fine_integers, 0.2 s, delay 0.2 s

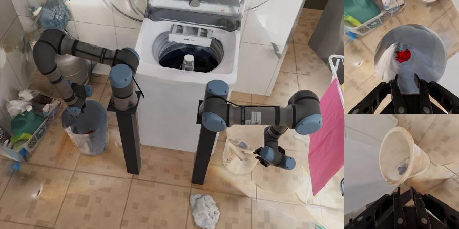R 11 -586 465, 52 42 -74, -53 -52 -67, 35. L 142 649 452, 2 -6 -100, 77 -63 5, 50. Camera -1080 -152 2264, 59 7 -80, 15 -99 3
1085,-58618,46518,-22511,9777,-4384,3521,14174,64850,45160,27833,13188,-123,5031

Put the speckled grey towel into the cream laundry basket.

-11320,-58506,31949,-25037,10063,-5151,3502,14170,64848,45153,27828,13213,-123,4966
